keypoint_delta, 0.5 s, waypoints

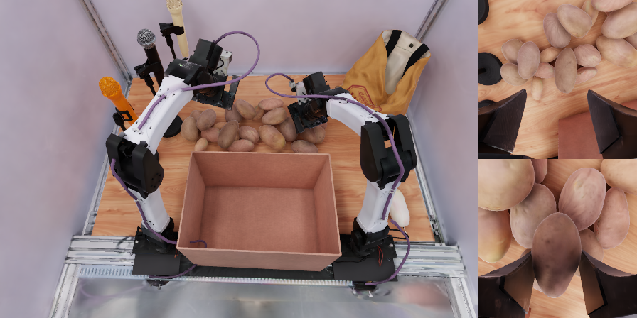R 191 875 602, -19 89 42, 91 0 41, 57. L -106 719 598, 19 83 52, 94 0 -35, 84. Camera 947, -5 88 48, 100 5 0

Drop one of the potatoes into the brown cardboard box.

R496443491535499515460500482 L479503515495507490506507492
